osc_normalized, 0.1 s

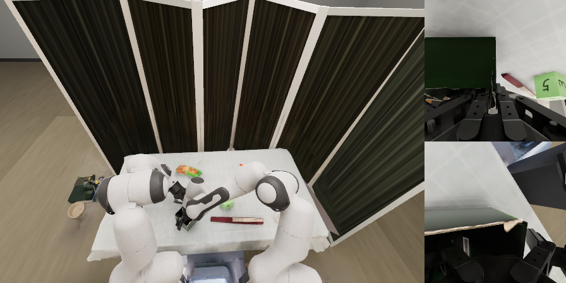R 276 177 44, -36 24 -90, -72 53 43, 85. L 383 159 90, -46 -66 -60, 82 -57 -1, 7. Camera -107 33 1150, 70 0 -72, 2 -100 3

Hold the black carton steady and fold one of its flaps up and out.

[0.009, -0.008, 0.005, -0.031, -0.036, 0.001, -1.00, 0.000, 0.000, 0.000, 0.000, 0.000, 0.000, 1.00]
